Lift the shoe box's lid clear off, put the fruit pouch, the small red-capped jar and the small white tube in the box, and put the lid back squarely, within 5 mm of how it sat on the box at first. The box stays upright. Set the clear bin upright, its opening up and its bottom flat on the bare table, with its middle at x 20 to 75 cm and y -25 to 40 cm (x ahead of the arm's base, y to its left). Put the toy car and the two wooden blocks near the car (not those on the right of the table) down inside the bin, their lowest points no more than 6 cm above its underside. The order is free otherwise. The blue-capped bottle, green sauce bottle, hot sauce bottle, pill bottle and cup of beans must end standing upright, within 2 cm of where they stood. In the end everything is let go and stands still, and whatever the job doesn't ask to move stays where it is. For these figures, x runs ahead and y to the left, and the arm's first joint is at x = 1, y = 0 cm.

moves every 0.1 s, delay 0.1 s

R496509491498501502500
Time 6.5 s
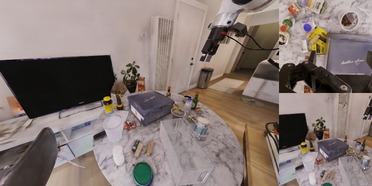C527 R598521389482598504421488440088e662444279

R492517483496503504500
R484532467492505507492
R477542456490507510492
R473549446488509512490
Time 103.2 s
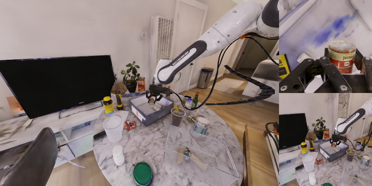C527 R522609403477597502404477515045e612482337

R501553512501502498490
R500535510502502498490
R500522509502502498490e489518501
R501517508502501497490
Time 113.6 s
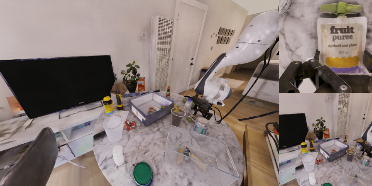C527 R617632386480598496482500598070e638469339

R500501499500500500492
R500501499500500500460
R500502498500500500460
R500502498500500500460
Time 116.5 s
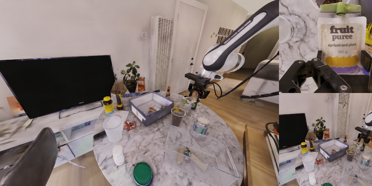C527 R590584386486599500470496595067e640448305

R415499529501493490490
R415500533501494489490
R415500534502494489490
R414498535503494489490
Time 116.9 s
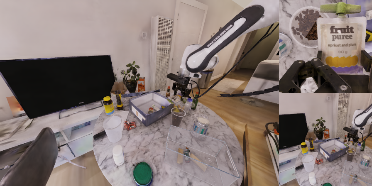C527 R567585392493600501461496592067e631453313

R414497536503494488490
R414497537504494488490
R413497538504494488490
R420513538505495488490e436571525
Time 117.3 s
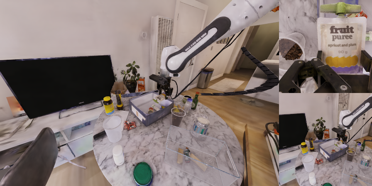C527 R538585399501600503450498587067e615467324

R426528537505495489490e435583523
R449553531505498490490
R469570524505499492490
R486567519505501494490
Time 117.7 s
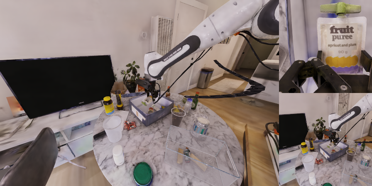C527 R520599404507600504445500583067e602485330

R495554517505502495490
R496532517505502497490
R496514515506502497490
R495505513506502498490
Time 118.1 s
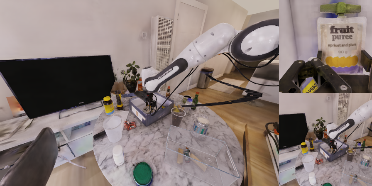C527 R520618406509600504445502583067e596499334

R496503511506502498490
R497504509505502497490
R498506509505502497490
R499504508505502497490
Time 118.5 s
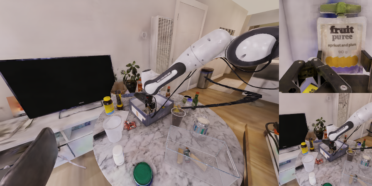C527 R518621407508600504445501583067e596502334

R500503507505502497490
R502502506505502496490
R502502506505502496490
R503501506505502496490
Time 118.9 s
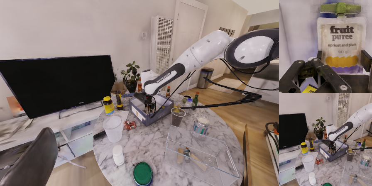C527 R518621407508600505445500583067e595503334

R503501506504502496490
R503501505504502496490
R503501505504502496490
R504501505504501496490
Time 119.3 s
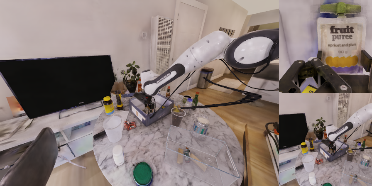C527 R517621407508600506445500584067e595504334

R504501504503501497490
R505501504503501497490
R505500504503501497490
R505500504503501497490
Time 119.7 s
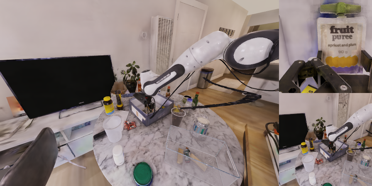C527 R517621407509599506445499584067e595504334

R505500504502501497490
R505500504502501497490
R505500504502501498490
R505500504502501498490
R505500504502501498515
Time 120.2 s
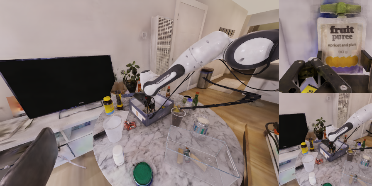C527 R517621408509599507446499584067e595504334

R505499504502501498515
R505489504502501498515
R503476503502500498509
R499465504506491496500
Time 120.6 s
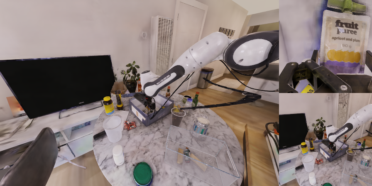C527 R519622409510599508446499584082e594504333

R498457504509481494500
R499455503513468490491
R501457502515459488491
R503460502516454486489
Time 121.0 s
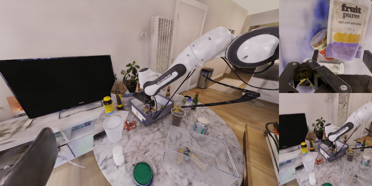C527 R517615412513597520431495572076e594501331

R506462501516452485495
R508463502516451483491
R509462501515451481495
R509461500514452479491
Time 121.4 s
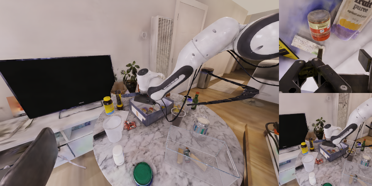C527 R515607416512588547403499526062e593493326

R508461500513452478495
R507461500512452476491
R507461500511453475495
R507462500511453474490
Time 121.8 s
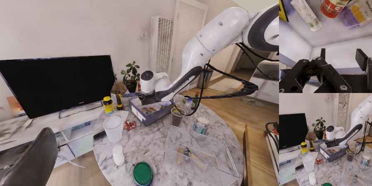C527 R515600419504577563404521480052e593487322

R507462500511454473495e511469483
R506462499511454472491e512470484
R506462499511455472495
R504463498510455471492
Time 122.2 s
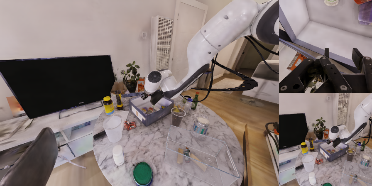C527 R515594421494570571427545449044e595483320

R504463499510455470495
R504463500510455470492
R504463500510456470495
R504467500509462474494
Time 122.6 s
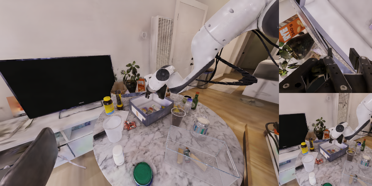C527 R514586423480566573478569431032e597480319

R505470499507468477500
R504477497504479485500
R504481495502487492500
R503485494501493496500
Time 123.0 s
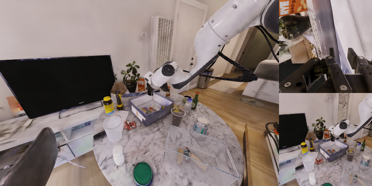C527 R515582425474565571508575434030e599478320

R503487493500496498500
R503486494500497499500
R503486494
R503487495
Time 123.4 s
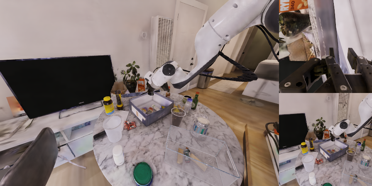C527 R515581424473566570511575435030e600477320

R503490496
R503495497
R502500498
R501502500
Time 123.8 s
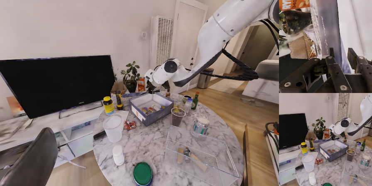C527 R516578423472566570512575435030e602474320

R499503501
R498502502
R498501502
R498501502
R498501502
R498501502
R498501502
R498501502
R498501502
R498501502
R498501502
R498501502
R499501502
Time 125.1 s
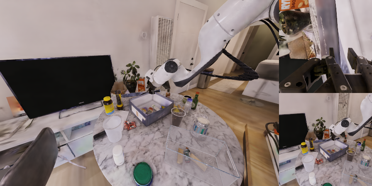C527 R516579423472566570512575434030e602474320

hold
hold
hold
hold
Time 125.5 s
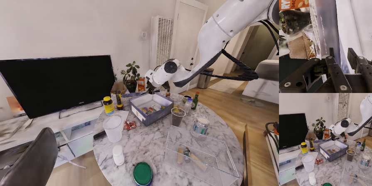C527 R515579423472566570512575435030e602475320

hold
R499505502503496502500
R498510503506492503500
R496514503508490504500
R494513503506491504500
R490514503507489504500
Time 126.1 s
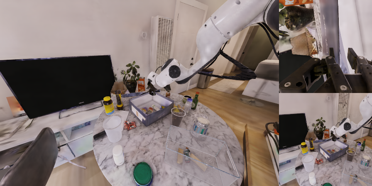C527 R516582425465560572515580441030e601477321

R487516504508488505500
R488517507510487506500
R488517509509489506500
R488517510507491506500
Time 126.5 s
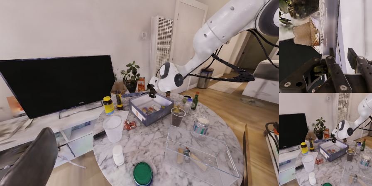C527 R514587426453551572519585452030e601481326

R486514510505494505500
R485512511504496504500
R486510509503498503500e503516516
R487508508503499502500e503515515
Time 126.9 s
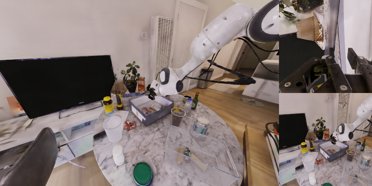C527 R512590429449546572517588456030e602484330

R491506505
R495503503
R496501501501499499489
R496500499501498498489
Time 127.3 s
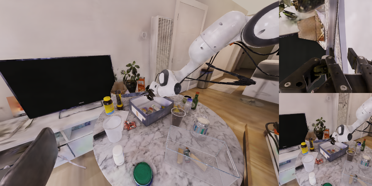C527 R510592432448544573515589457026e603487333

R496500498501498498473
R497501498501498498481
R498501498501499498484
R500501499500499499494
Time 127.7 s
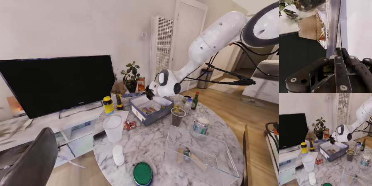C527 R509592431447544573516589458003e603488334

Re506500506
Re507500506
R500499499
R501498499
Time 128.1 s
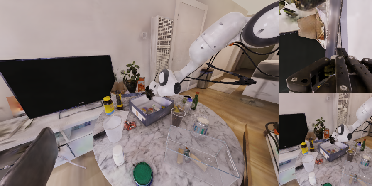C527 R509592431447544572517589458003e604488335

R501492499
R501486498
R501476497
R503467496e513478495
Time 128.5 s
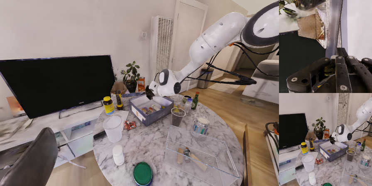C527 R509591432447544572517589458003e605487335

R508458488502501500497e517467489
R514454481503500499497
R525457465505500498497
R533460452507500498497
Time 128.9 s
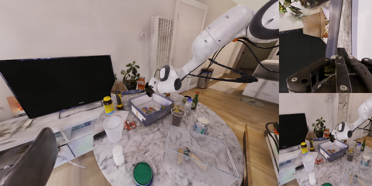C527 R508582429446543572518590460003e608481333

R539463443509500499497
R543464437510500499497
R543467434511499499497
R542469432512499498497
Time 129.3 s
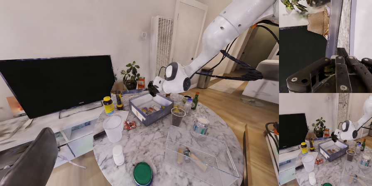C527 R514576417446540574520592465003e613470326

R537476432513498498497
R533483433514498497497
R527490442513498497497
R523494450511499497497
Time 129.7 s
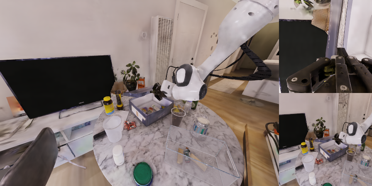C527 R521574397444533576525594478003e617460315

R518492468508500499497
R515489483506501500497
R513486494504502501497
R511485498503502502497
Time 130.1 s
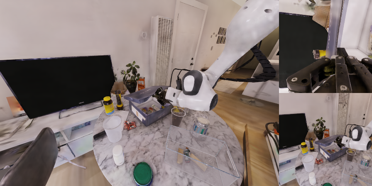C527 R524576390444530577527595483003e617458311

R510485498502502502497
R510486498502502502497
R509488498
R506491498
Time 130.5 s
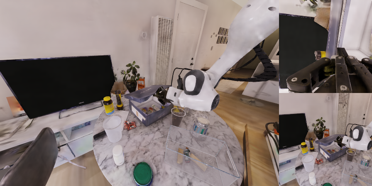C527 R525573390445528578526595484003e618457310

R503495498
hold
hold
R498503501
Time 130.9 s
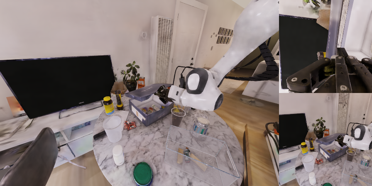C527 R526571389445527579526595485003e620456308

R498503501
R498503501
R498503501
R498503501
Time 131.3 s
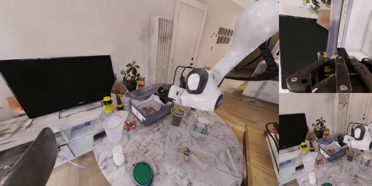C527 R527571389445527579525595485003e620456308

R498503501
R498503501
R498502501
R498501501
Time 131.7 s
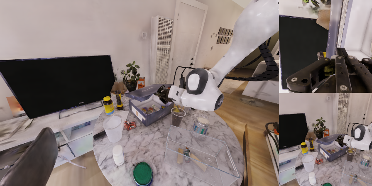C527 R527572389445528579525595484003e619456309

R497500502
R497500502
R498500501
hold
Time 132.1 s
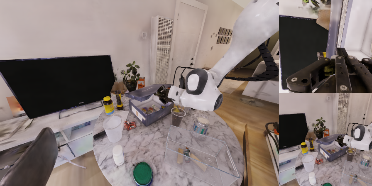C527 R526572389445527579525596484003e619456309

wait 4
R500507500
R501514501
R501521502501498500497
R501525503
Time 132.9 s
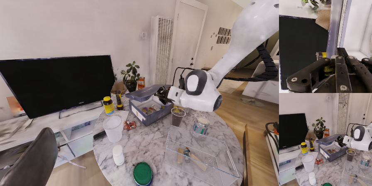C527 R526574389445528579526595485003e618457310

R503521505
R505516506
R506508508
R508502508
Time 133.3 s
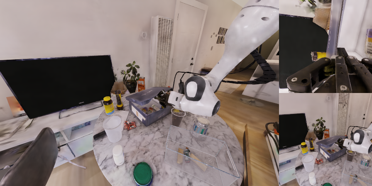C527 R527580390444527578526595485003e615460313

R508501508499500502497
R508503507499500503497
R507506506497501504497
R507509504497502505497
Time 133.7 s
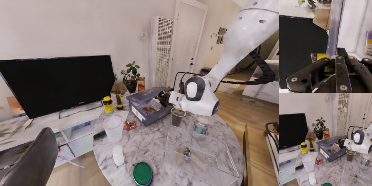C527 R529581392443527578524596484003e615460314

R506510503496502506497
R504511503496502507497
R505512500496502505497
R506514498496501504497
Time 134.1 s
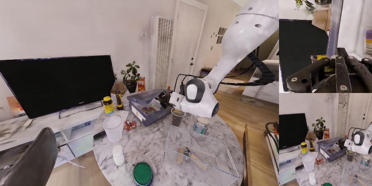C527 R530584392444527578519596480003e614462315

R507515493497501502497
R508516490497500501497e495503499
R510518487496500499497e495502498
R511520484495500498497
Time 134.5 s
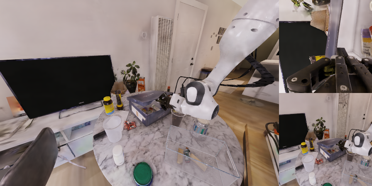C527 R531587391444528578517596478003e613463316

R511521484495500497497
R512524482493500496497
R512527481492500496497
R513529481490500495496
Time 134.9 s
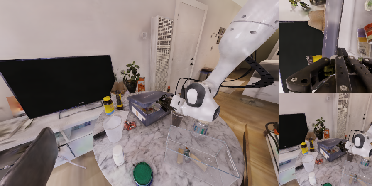C527 R531590390444529577518596477003e612464316

R513528481489500494496
R513526482489500493496
R512524483488501493496
R512523483488501493495
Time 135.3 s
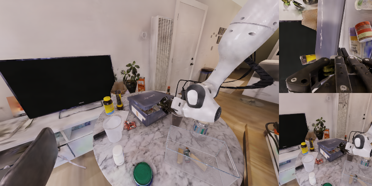C527 R533594388445535575521594472005e612464316

R510519486490501494495
R510515488492501495495
R509513489493501496494
R509512489494501496494
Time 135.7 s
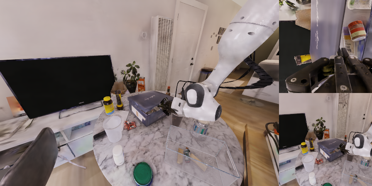C527 R533596387445539574523592469006e612464316

R509512489494501496494
R509512489494501496494
R507509491495500497494
R505506493497500497493
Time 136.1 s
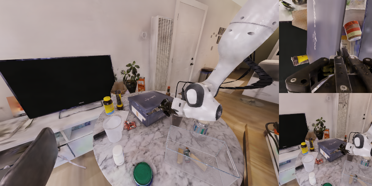C527 R535598385447543573525590465007e612464316

R504502496
R503500498
R501498499
R501498500
